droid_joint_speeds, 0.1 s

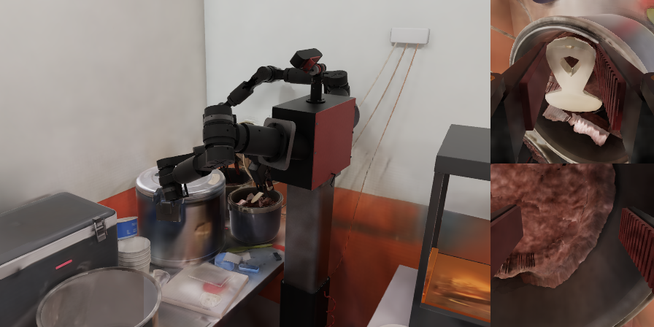R joints -1 70 116 39 -27 58 26, 553 -333 181, -10 -24 -97, -11 -96 25, 67. L joints 24 88 -13 -115 -36 74 46, 182 -101 275, 9 -56 -82, -4 82 -57, 32. Camera -763 1386 1045, 55 -76 -34, -81 -59 0

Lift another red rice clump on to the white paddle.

[-0.06, 0.05, 0.00, -0.13, 0.00, 0.10, -0.03, 0.21, 0.13, 0.07, -0.10, 0.02, 0.05, 0.08, 0.09, 1.00]
